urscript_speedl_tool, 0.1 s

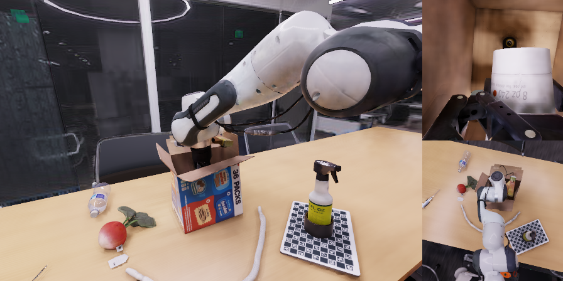R -22 392 700, 12 99 9, 48 2 -88, 70. Camera 512, 0 30 95, 100 2 0

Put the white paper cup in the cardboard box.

speedl(in_tool([0.001, 0.005, 0.059, 0.00, 0.05, 0.02]), a=5)
rq_move(54)
